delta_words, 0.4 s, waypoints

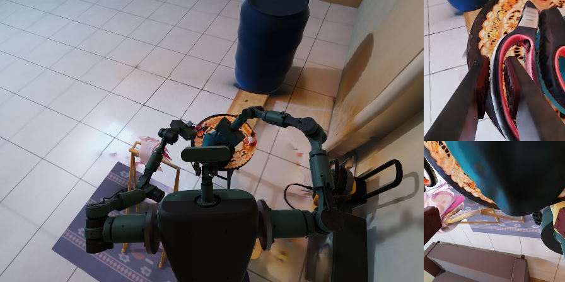R 35 1075 599, -41 91 -2, 71 31 -63, 86. L -133 1151 738, 51 67 53, 72 0 -69, 10. Camera 1241, -2 87 49, 100 2 0

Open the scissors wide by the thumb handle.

R left 4 down 8 near 1 tipaway 0 L right 15 up 12 near 16 cw 3 close 10
